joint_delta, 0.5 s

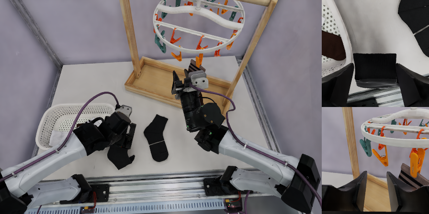R joints 50 63 47 40 39 -16, 307 -107 398, 93 15 33, 16 -99 1, 34. L joints -50 67 53 -49 -19 -26, 194 137 135, 55 -13 -83, -33 -94 -6, 73. Camera -126 -29 888, 52 -1 -85, -5 -100 -2

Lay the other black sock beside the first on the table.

R500500500500500500501 L575652563576588561495
